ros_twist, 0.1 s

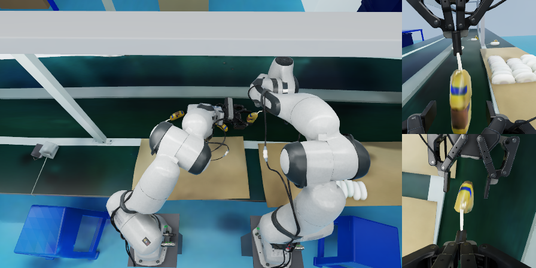R 575 -269 211, 0 0 -100, 98 18 0, 2. L 568 -208 139, 4 -97 -23, -100 -3 -5, 72. Camera -98 28 1248, 45 3 -89, 2 -100 -2

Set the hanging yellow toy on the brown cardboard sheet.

right_twist: {linear: {x: 0.000, y: 0.000, z: 0.000}, angular: {x: 0.00, y: 0.00, z: 0.00}}
right_gripper: {position: 0.000}
left_twist: {linear: {x: 0.000, y: 0.000, z: 0.000}, angular: {x: 0.00, y: 0.00, z: 0.00}}
left_gripper: {position: 0.071}
